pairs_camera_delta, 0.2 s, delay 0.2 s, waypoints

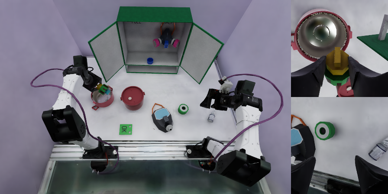R 347 43 749, -31 -11 94, 94 13 33, 74. L -300 -72 831, -12 5 99, 53 -84 10, 42. Camera 850, 0 -49 -87

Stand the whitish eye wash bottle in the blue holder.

R: position x=+80 y=+34 z=+61 rotation rx=-33.7 ry=+21.1 rz=+16.2 grip=-1 | L: position x=-20 y=+4 z=+13 rotation rx=-3.5 ry=-2.3 rz=+1.6 grip=-42
